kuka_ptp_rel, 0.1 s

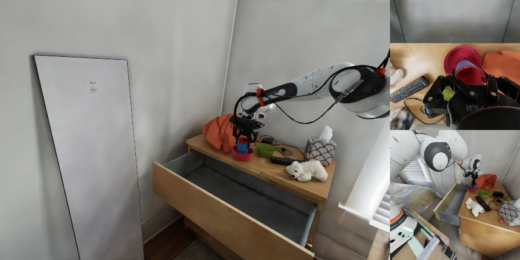R joints -34 61 25 -60 -25 116 69, 732 -253 66, 0 1 -100, 98 19 0, 71. Camera 160 602 504, 71 -61 -35, -63 -78 7

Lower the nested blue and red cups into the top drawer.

PTP_REL {A1 0.01, A2 -0.05, A3 -0.05, A4 -0.06, A5 0.05, A6 0.01, A7 -0.01}
GRIP(30.7)
